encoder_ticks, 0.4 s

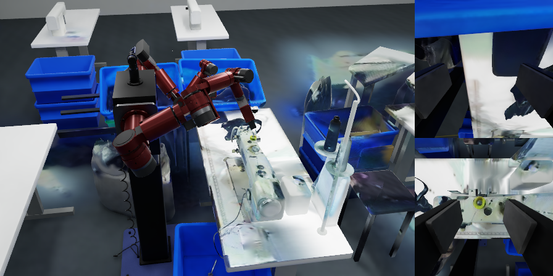R joints 23 97 143 39 -59 68 39, 520 -150 323, 40 0 -92, 0 -100 0, 49. L joints -128 -117 79 -107 41 137 -67, 373 429 104, -1 -2 -100, 100 2 -1, 78. Camera 116 -1555 1228, 11 82 -56, 99 -14 0
2314,3150,3673,2487,1372,2818,2492,49,586,716,2946,831,2517,3606,1289,78

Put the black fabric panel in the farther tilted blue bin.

2325,3146,3676,2490,1373,2822,2492,48,586,716,2946,831,2517,3606,1289,78
